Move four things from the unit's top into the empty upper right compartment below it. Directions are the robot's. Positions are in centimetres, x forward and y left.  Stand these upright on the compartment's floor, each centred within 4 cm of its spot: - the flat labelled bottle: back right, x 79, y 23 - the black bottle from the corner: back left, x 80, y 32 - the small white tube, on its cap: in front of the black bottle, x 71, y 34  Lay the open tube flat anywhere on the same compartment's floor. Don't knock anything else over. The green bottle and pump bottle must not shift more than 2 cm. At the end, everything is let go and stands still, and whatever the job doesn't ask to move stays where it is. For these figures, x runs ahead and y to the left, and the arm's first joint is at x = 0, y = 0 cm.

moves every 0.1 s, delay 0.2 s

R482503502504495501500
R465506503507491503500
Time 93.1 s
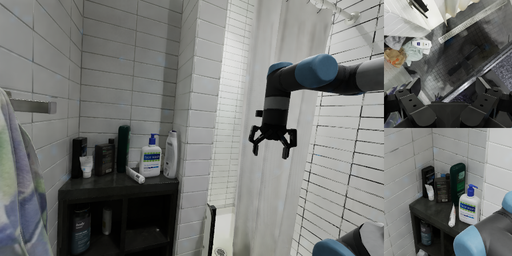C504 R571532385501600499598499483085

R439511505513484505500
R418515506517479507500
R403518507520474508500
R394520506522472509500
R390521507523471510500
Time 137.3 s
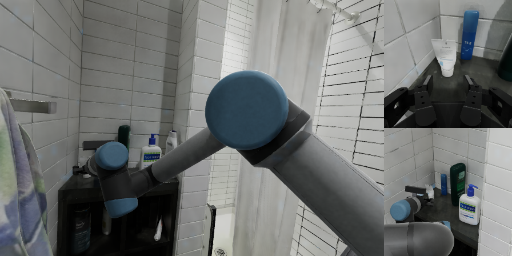C504 R405565407439544566573500568048

R497500502
R498500501
hold
hold
hold
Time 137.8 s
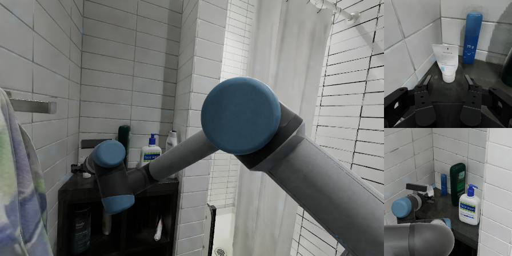C504 R403565408439545566573500568048

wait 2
R492506510
R483513519500499500500
R477517525
R474519527
R477517525
R480515521
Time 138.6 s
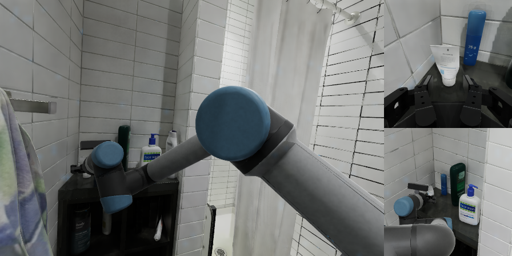C504 R400567412439545565573500568048

R486510515
R491506509
R496503505
R498501502
R499500501500500500460
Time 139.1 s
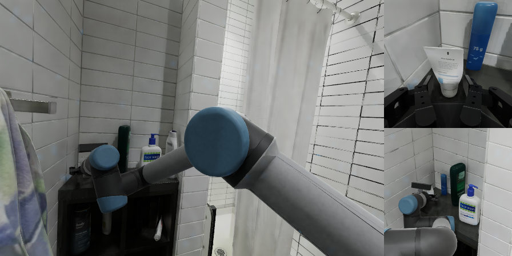C504 R394571418439545565573500569048

R500500500500500500460
R500499500500500500460
hold
R500500500500500500464
R500500500500500500464
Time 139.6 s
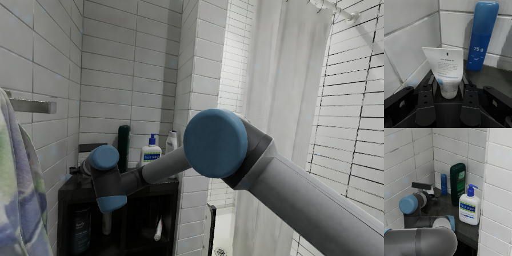C504 R394572418439545565573500569036

R500499500500500500465
hold
R503487497
R505475494
R518472485
R529473477
R548480465
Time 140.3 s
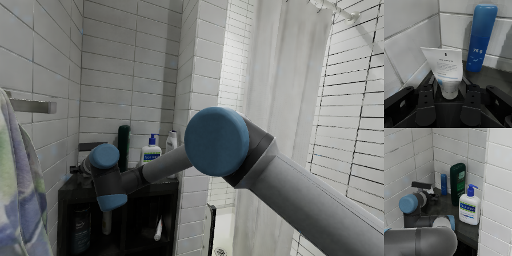C504 R394570418439545565573500569035

R563486455
R575490447
R582492442
R586497442
R587502443
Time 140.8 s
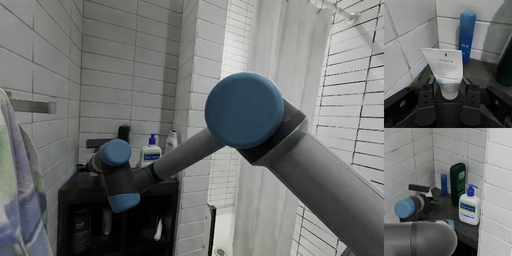C504 R409565408439545565573499569035

R581518454
R575532464
R564553481
R555568494
R547581506
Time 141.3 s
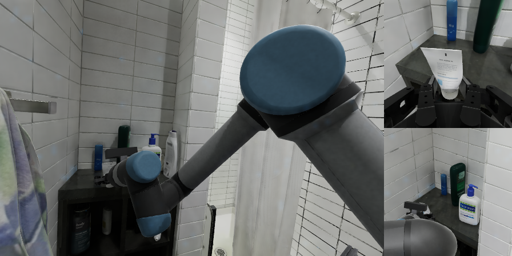C504 R433569394439545565573499569035

R542589513
R539594516
R538596518
R538598519
R538598519
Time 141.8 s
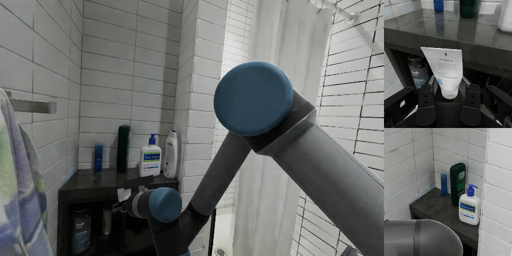C504 R447592395439545565573500569035

R536595518
R534591518
R528580519
R522569519
R514552519
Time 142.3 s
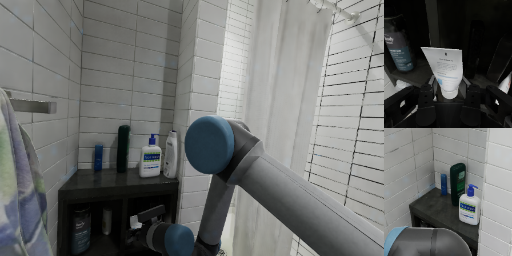C504 R457619400439545565573500569035

R507537518
R503523513
R501513509
R500507505
R500503503
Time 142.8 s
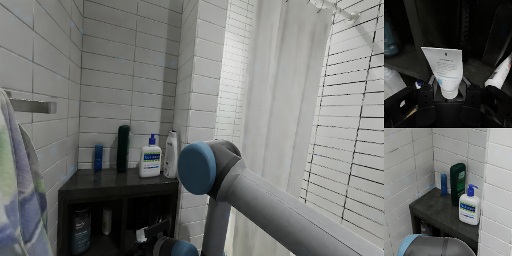C504 R462636406439545565573500569035

hold
hold
hold
hold
hold
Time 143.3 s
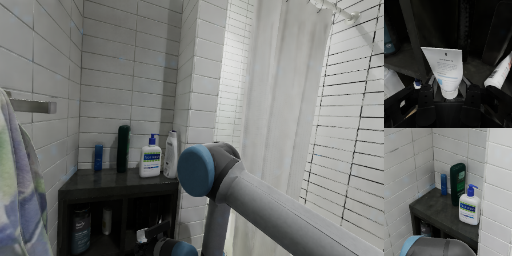C504 R462638407439545565573500569035

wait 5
R492502510
R485504520
R476507533
R469510544
R469511546
R470511545
R477512536
R483514527
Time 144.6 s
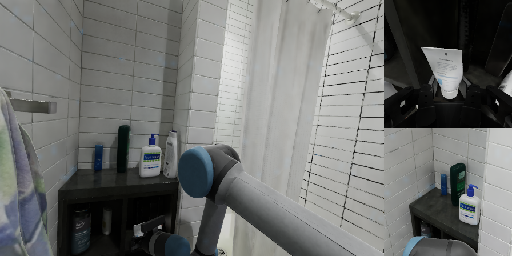C504 R455639417438544565573500569035

R490512518
R495510511
R498508506500501500514
R500507504500501500512
R500505502500501500512
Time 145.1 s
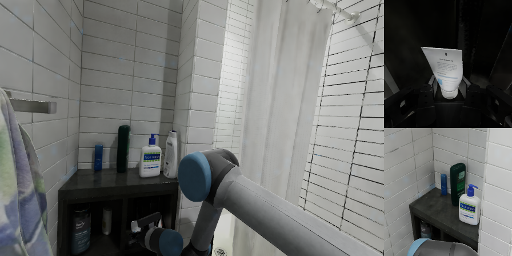C504 R450641424438544565573500569035

R501503501500500500512
R501501500500500500511
hold
hold
hold
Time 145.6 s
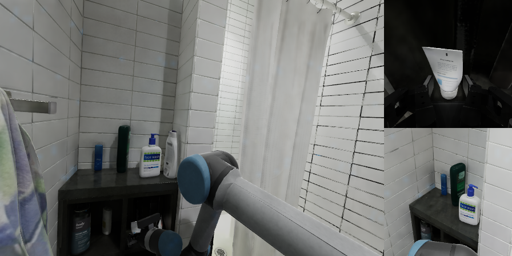C504 R450643425439544566573500568047

hold
R513496485
R525493472
R541489456
R552485443
R553484441
R551484443
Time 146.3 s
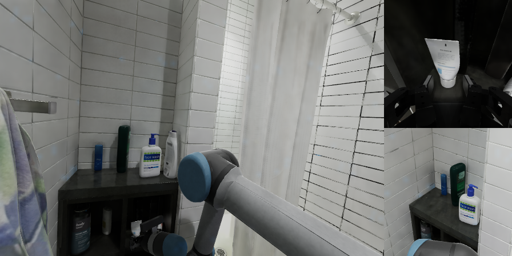C504 R455642419439545565573500568047

R541487454
R531489465
R520492477
R511494486
R505496492
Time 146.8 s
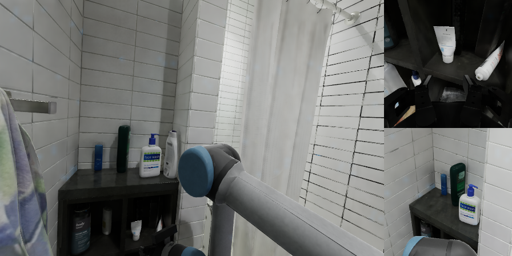C504 R469639404439545565573500568047

R501497496
R499497498
R499497499
R499498500
hold
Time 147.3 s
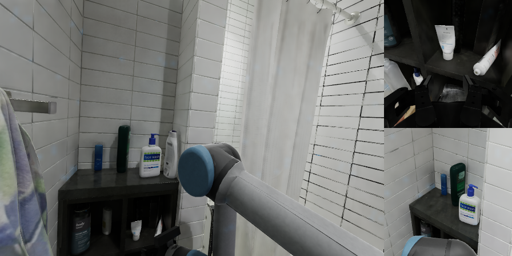C504 R472638402439544565573500568047

hold
hold
hold
hold
hold
